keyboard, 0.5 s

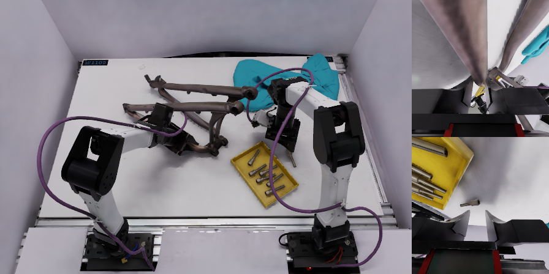R 280 912 507, 6 98 -18, 34 15 93, 41. L -67 924 511, 44 83 34, 51 -54 66, 28. Camera 953, -2 86 51, 100 2 0

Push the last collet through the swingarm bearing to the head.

R> i2 e46 l8 L> x28
